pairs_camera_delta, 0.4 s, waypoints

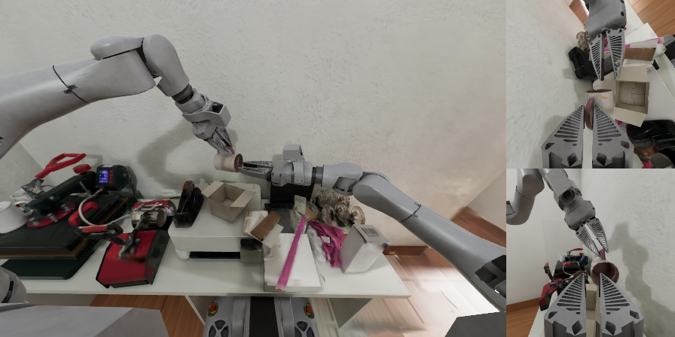R -32 -5 576, -93 -10 36, 35 -51 78, 33. L -100 -81 601, 33 46 83, -33 87 -36, 20. Base. Camera 703, -1 -84 -54

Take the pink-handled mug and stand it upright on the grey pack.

R: position x=+0 y=+0 z=+0 rotation rx=+0.2 ry=+0.0 rz=+0.0 grip=+1 | L: position x=-2 y=-5 z=-2 rotation rx=+0.4 ry=-0.1 rz=-0.5 grip=-5 | base forward=+0 left=+0 turn_left=+0.0
